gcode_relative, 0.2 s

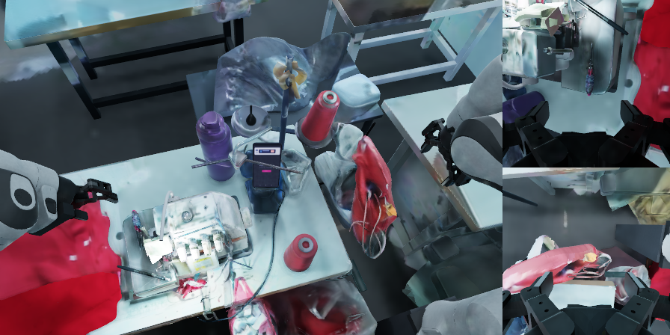R 334 -347 320, 0 -2 -100, -100 -4 0, 85. L 473 438 252, 3 -39 -92, -8 92 -39, 85. Camera 53 176 1048, 47 -13 -87, -27 -96 0

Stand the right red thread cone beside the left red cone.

T1 G91 G1 X21.1 Y14.5 Z11.9 A0.2 B-0.7 C-2.9 S85.0
T2 G91 G1 X0.0 Y0.0 Z0.0 A0.0 B0.0 C0.0 S85.0
